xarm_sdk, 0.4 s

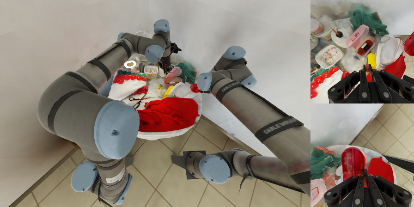R 464 -377 191, 4 -1 -100, -100 -2 -4, 5. L 613 -120 228, 5 -20 -98, -70 -70 11, 16. Camera 78 -5 762, 46 -4 -89, -3 -100 3
right.set_servo_cartesian([464.3, -376.8, 190.9, -177.9, -0.7, -88.7])
right.set_gripper_position(48)
left.set_servo_cartesian([613.5, -120.2, 227.5, 173.7, -9.9, -43.9])
left.set_gripper_position(153)

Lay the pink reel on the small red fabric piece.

right.set_servo_cartesian([464.1, -377.0, 190.8, -177.8, -0.7, -88.7])
right.set_gripper_position(0)
left.set_servo_cartesian([615.9, -4.6, 173.9, 165.4, -9.9, -46.9])
left.set_gripper_position(0)
